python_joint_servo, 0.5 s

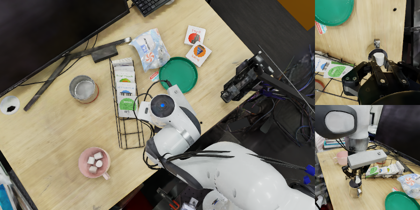R joints 34 -7 -46 -151 -10 145 -80, 408 -84 125, -3 -3 -100, -97 24 2, 25. Camera 327 44 1170, 14 -15 -98, -71 -71 1
arm.servo_j([0.594, -0.123, -0.801, -2.641, -0.182, 2.536, -1.400])
arm.gripper.move(0.025)

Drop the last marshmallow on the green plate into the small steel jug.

arm.servo_j([0.599, -0.165, -0.802, -2.681, -0.181, 2.573, -1.419])
